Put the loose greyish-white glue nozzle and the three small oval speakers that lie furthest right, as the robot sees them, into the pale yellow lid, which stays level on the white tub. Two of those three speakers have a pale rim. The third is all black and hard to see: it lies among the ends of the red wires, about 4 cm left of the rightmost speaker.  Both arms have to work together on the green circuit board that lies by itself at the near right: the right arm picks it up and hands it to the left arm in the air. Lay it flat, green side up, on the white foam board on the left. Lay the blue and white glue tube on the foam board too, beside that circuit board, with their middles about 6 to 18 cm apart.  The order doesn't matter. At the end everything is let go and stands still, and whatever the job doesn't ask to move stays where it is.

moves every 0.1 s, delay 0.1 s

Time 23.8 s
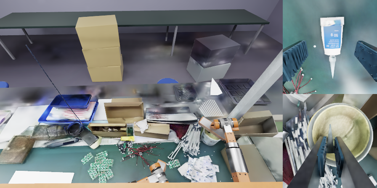C547 R619711362535587535571500429011e600653258 L525732286511599495456501410071e451648247 E500547

R510515507 L501519498
R507512505 L500515500
R505510504 L500513499e507497496
R503506502500500500514 L500507500500500500460e506498495
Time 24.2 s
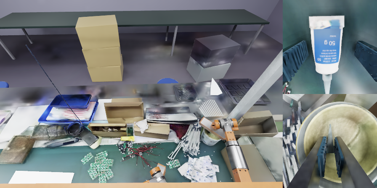C547 R622717365535587535571500429011e602653260 L525739285511599495457500410071e453648246 E500547

R501502500500500500509 L501501499500500500460
R500500500500500500505 L500500500500500500460
L499500499500500500460
L500500500500500500464
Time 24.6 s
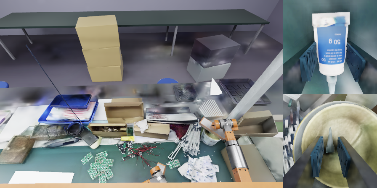C547 R623717365535587535571500429020e602653261 L525739286511599495457501410035e454647245 E500547

L500500500500500500465
L500500500500500500465
L500501500500500500465
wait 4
R497494497 L500493500
R495488495 L500486500
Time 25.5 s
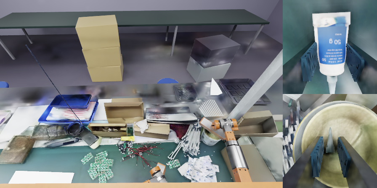C547 R623717364535587534570500429020e602653260 L524739285510599495457500410035e454647244 E500547

R489477491500499500500 L496474500500499500490
R485469487500498500500 L490466500
R472468484501497500510 L477468500500498499490
R462471480500496500510 L465474500500497499490e480510476
